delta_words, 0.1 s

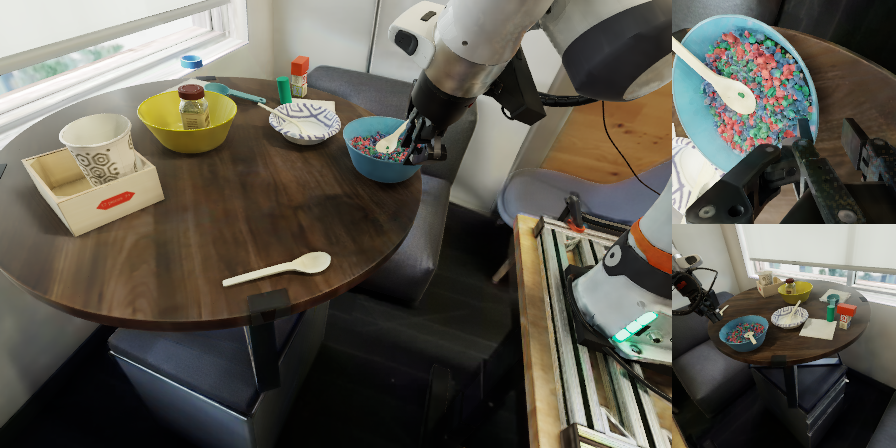R 147 279 499, -5 90 43, 9 44 -89, 30. Camera 379, 7 67 74, 99 -10 0

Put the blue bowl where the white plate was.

R left 3 down 27 away 14 cw 1 close 1
